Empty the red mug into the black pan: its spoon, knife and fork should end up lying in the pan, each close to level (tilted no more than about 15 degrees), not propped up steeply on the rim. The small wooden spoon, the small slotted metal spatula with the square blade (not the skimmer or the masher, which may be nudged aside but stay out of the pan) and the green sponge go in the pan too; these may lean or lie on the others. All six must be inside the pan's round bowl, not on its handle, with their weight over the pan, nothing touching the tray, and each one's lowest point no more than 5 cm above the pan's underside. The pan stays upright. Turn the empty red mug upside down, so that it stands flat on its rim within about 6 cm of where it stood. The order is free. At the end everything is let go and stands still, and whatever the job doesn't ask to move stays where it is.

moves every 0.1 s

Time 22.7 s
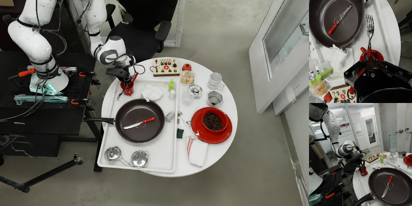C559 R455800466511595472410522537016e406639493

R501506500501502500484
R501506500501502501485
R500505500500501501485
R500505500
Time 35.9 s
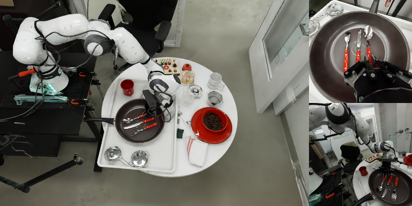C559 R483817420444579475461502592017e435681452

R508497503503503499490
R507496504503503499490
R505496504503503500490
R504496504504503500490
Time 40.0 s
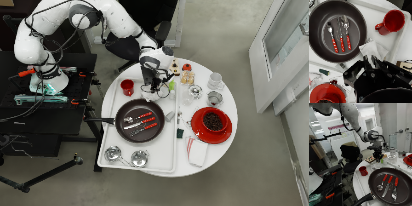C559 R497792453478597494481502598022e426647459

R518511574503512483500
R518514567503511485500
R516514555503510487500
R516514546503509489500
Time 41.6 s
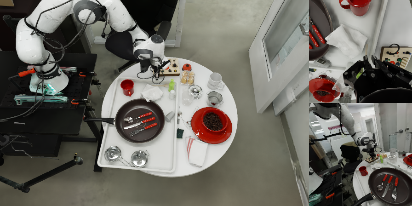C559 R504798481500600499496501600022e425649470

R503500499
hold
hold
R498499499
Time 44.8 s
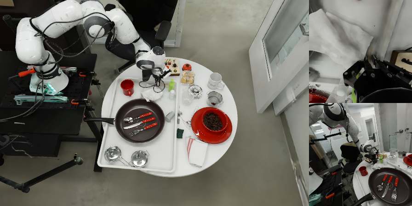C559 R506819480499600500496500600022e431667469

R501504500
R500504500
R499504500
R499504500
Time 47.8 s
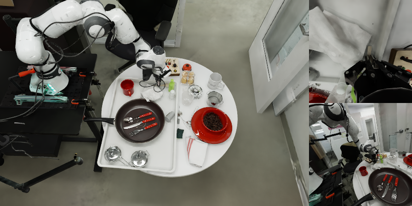C559 R507817481501600500498500600012e430666469

R478423496
R466405492
R450414469499496502490
R438430445498492503490
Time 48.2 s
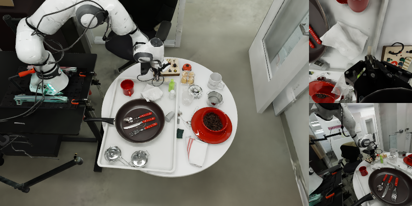C559 R504800479502600501498499600012e426651467

R430456423498488503490
R430475411499485502490
R431485409499484501490
R434488414500483501490
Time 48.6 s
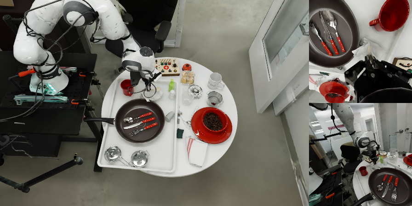C559 R488797452500600499487501599012e422640454

R437491421501483501490
R441494426501483501490
R450509442501484500490
R458523457501484500490
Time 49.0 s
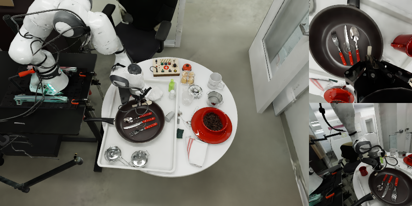C559 R474801428500600499475501597012e421639439

R470531476501487500490
R479536489500489500490
R489529497500491500490
R497521500500493500490
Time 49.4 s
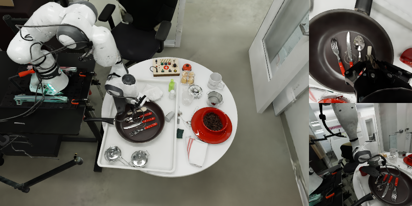C559 R467813424499600500468500595012e424647433

R501508500500495500490
R502499499500495499490
R502492498500496499490
R500490498500496500490
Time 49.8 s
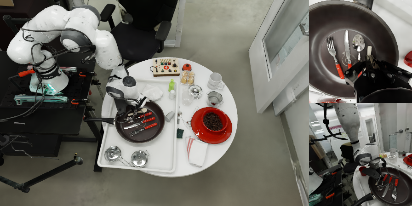C559 R468817424500600500468500595012e426651432

R499489498500496500490
R498489498500496500490
R498489498500497500490
R497490499
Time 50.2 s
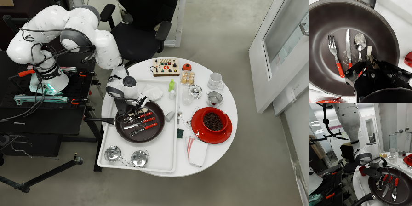C559 R468816423501600500465501594012e426651432

R496491500
R495493501
R495496502
R496498501
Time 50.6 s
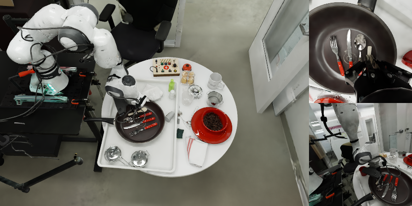C559 R468814423501600500464501593012e425649432

R498500501
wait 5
R502501499
R502501499
R502501499
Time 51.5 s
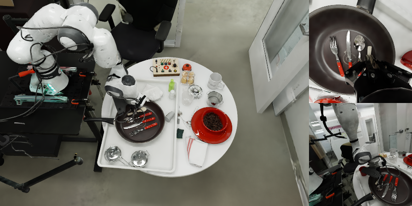C559 R467814424500600500464500593012e425648432

R502501499
hold
hold
hold
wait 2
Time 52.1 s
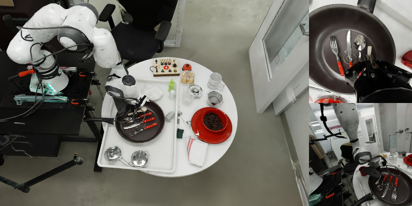C559 R467814423500600500464500593012e425648432

R500501500500500500518
R500501500500500500518
R500501500500500500517
R500501500500500500509
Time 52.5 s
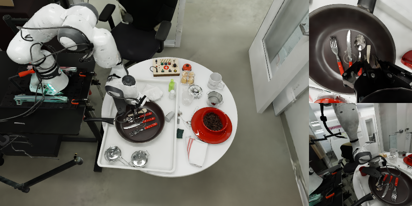C559 R467814423500600500464500593029e425648432

R503484499500502499500
R506468498500504498500
R523450490500508495500
R536437485501512493500
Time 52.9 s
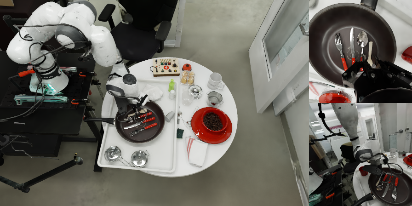C559 R473807421503600499467502594030e423645431

R552444477502514493500
R564457472502515493500
R573474468502515493500
R579488468502515493500
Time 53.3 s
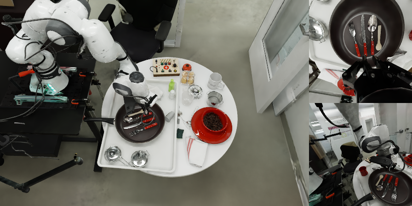C559 R491793411511599499479503598030e419640429

R583500469503514493540
R586509469503514492540
R588517469503514492540
R589522468503515492535
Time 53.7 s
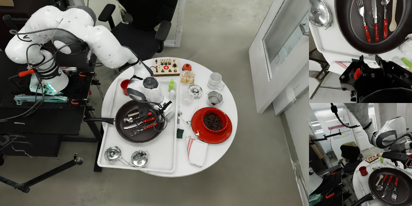C559 R514791401518598498491503600055e423649426

R586524470503514492526
R582524472502513493517
R571523476502511493508
R562520480501509494500
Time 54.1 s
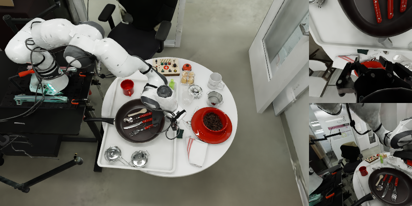C559 R534795393523597498502502600076e428666423

R549517486501507495500
R539514490501506496500
R527510496501504497500
R519507499500503498500
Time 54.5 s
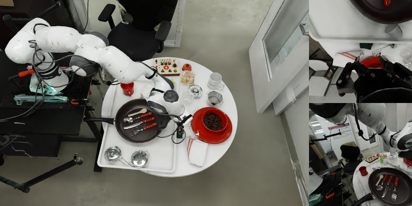C559 R543798389526597498506501600076e430678423

R513505501500502498500
R509504503
R507503504
R506503504
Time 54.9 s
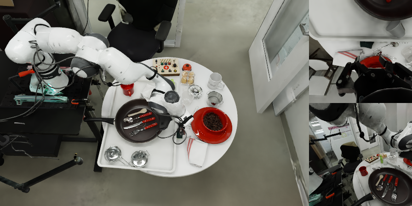C559 R544798388527596498506501600076e430680423

R505503504
R504502503
R502502502
hold
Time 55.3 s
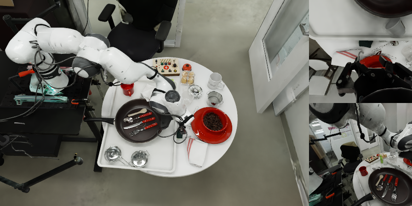C559 R546799390527596497507501600076e430682424

hold
R499499498
R499499499
hold
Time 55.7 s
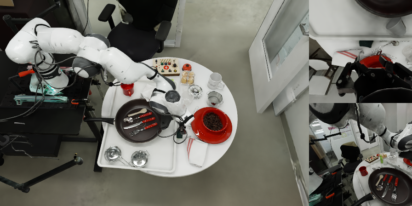C559 R546799389527596497507501600076e431682424

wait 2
R493513498501501501507
R487526496501502502507
R484536495501502502506
R485540494
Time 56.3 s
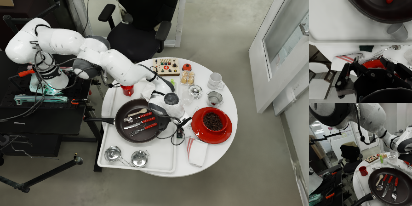C559 R542806389524597498509500600083e430685424

R492538495
R499534495
R504530496499501497500
R507527496499501497500
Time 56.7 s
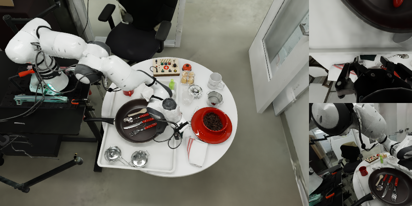C559 R539816389523597498510500600083e430693423

R507520496499501497500
R507514496499500497500
R506509497
R506506497
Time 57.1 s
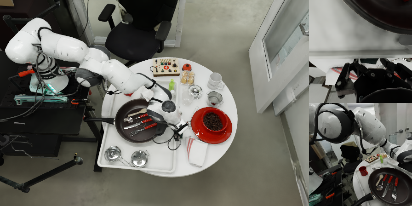C559 R539820388524597498510500599083e429699424

R505504497
R504502498
R503501498500500499460
R502501498500500499460
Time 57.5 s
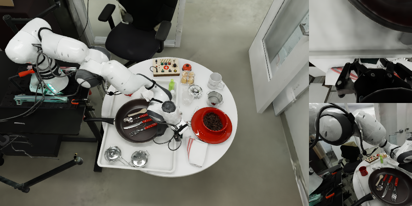C559 R540821388525597497510500599076e428701424

R501501499500500499460
R501502499500500500469
R500501499500500500479
R500500499500500500483
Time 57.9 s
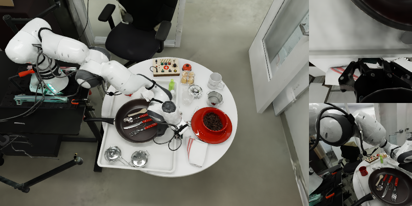C559 R541821388525597497510500599058e428701424

R500501499500500500483
R499501499500500500483
R505496499500500497490
R510492499499500495490
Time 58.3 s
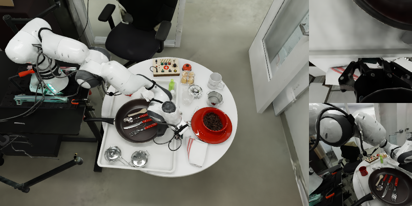C559 R541821387526597497510500599058e428702424

R513483499499500494490
R515476500499500494490
R510457501500500497490
R506440502
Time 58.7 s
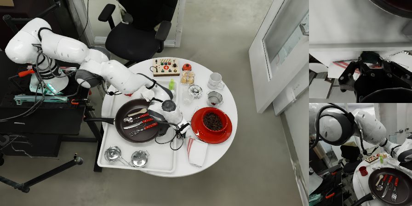C559 R545815386530595496511501599058e428698423

R492429505501499502490
R477425508502499505490
R445442515502500507490
R416460521502500508490
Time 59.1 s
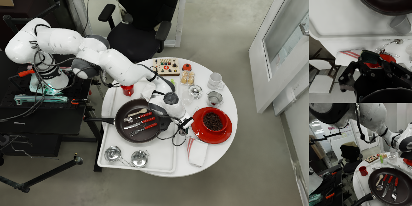C559 R544797385529595496511501599058e430679422

R394478526502499508490
R378491531502499509490
R368500536503498510490
R367500538503497509490
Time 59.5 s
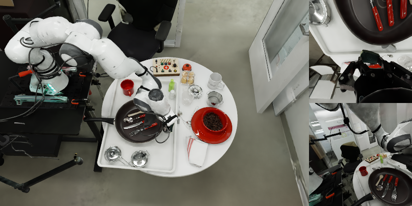C559 R519797389522597496513501599058e426659421

R375496536502497507490
R382493533501497506490
R401505528501497505490
R419518524501497504490
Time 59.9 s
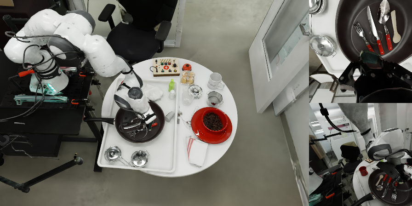C559 R489803395515599498513500599058e421649420

R443525519501497502490
R461529515500497501490
R477525511500497500490
R487520508499497499490
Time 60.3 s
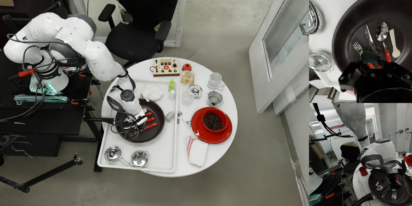C559 R478812398512599499513500599058e421652418

R493510506499497498490
R497502504499497498490
R498497504499497498490
R499494503499497498490
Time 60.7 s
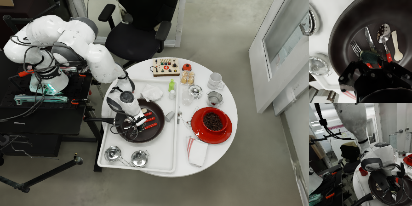C559 R477815398512599499513500599058e422655417

R498494504499497498490
R497494504500497499490
R496495504
R495495504
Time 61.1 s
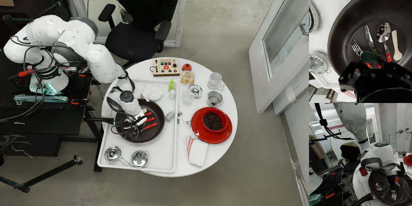C559 R478815399513599498511500599058e422654417

R495495502
R495495501
R497495501
R498496500
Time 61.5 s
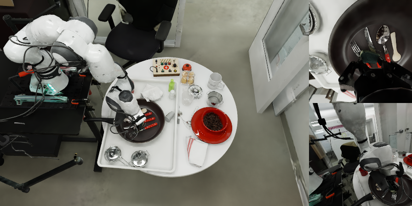C559 R477814399513599499510500599058e422654417

R500497500
hold
hold
hold
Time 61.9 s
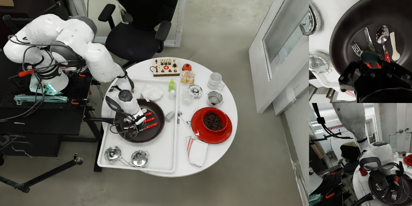C559 R477813399513599499510500599058e422653417

hold
hold
hold
hold
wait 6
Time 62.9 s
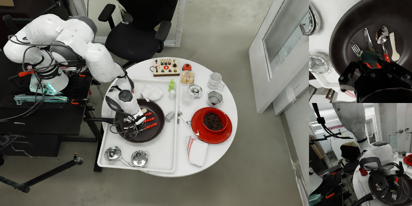C559 R476813400513599499510500599058e422653417

R501501500499500499519
R501500500499500499519
R501500500499500499519
R501500500499500499511
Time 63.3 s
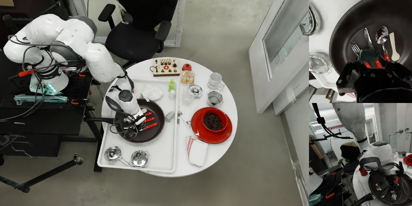C559 R476813400513599499510500599075e422652417

R504483500
R507467500
R525450503
R539438508498501499500
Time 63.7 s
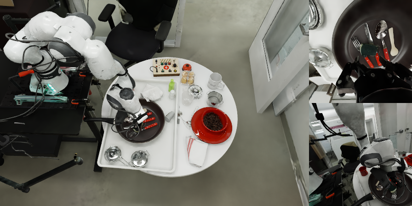C559 R482807399515599498510500600077e421649419

R558446512
R572459514498502500500
R581479513498503500473
R585495510498503500473
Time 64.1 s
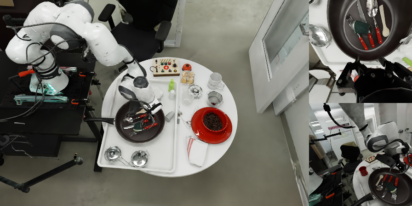C559 R503792405517598498509501600069e422644429

R587510506497503500477
R590522502497504500486
R585530500497503500495
R582534499496503500500
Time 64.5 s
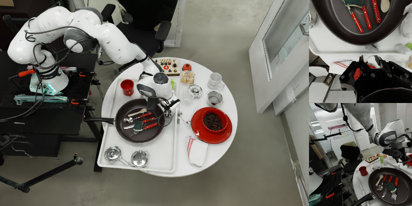C559 R526793410518598497510501599050e429657434

R570532497496503500500
R562529496496503500500
R548523494496502500500
R537518492496502500500
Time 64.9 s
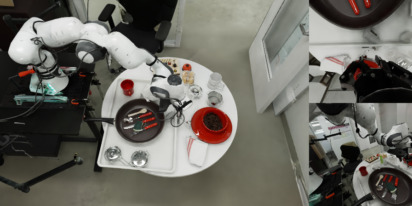C559 R542799412518598497511501599050e433674436

R524513491496502500500
R515509490496502500500
R508506490496502501500
R504505491496502501500
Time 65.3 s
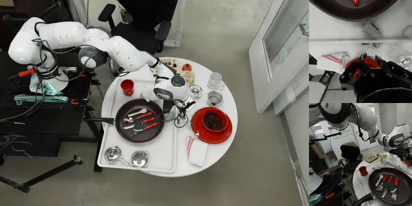C559 R546801412519598497511501599050e434681436

R502504491496502501500
R501504491496502502500
R501504493496502502500
R501503495497501501500
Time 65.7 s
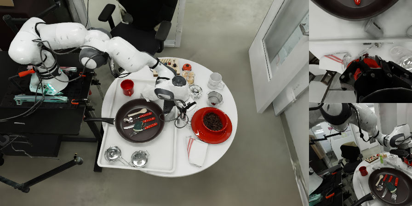C559 R547802410518598494512504599050e434683436

R501502498
hold
hold
hold
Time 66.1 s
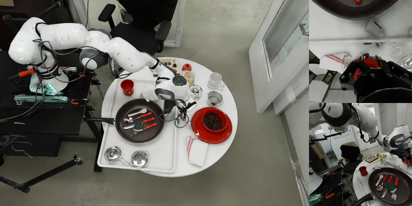C559 R547802409518598493513505599050e434684437

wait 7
R494511501
R490522502501500499500
R487532502
R487538502500500497500
R490537502500500497500
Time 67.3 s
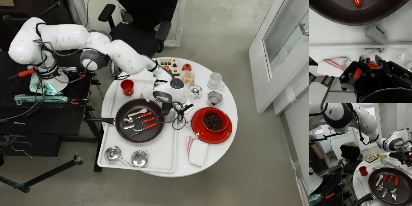C559 R543810409517598492513506599050e433687437

R493533502501500497500
R497525502501500497500
R501519502501500497500
R504513502501500497500
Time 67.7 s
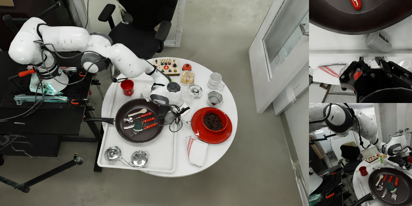C559 R540818410516598492512506599050e433691437

R506510502501500496500
R507508501501500496500
R507508501501500497500
R506509501501500497500
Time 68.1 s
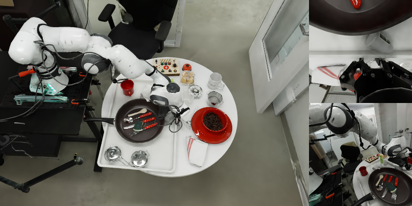C559 R540819410517598492512506599050e433693437

R506509501501500497500
R505508501502500497500
R505506501502500497500
R505505501502500497500
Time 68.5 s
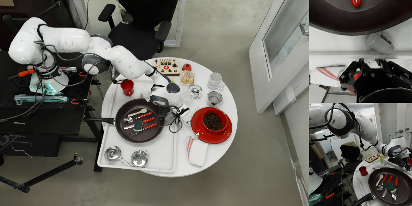C559 R540820410517598492512506599050e433694437

R505505501
R505505501
R504504501
R502504500
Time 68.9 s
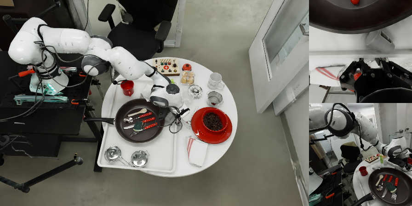C559 R541820410519598493513505599050e433695436

R501504501
R499504501
R498504501
R498504501
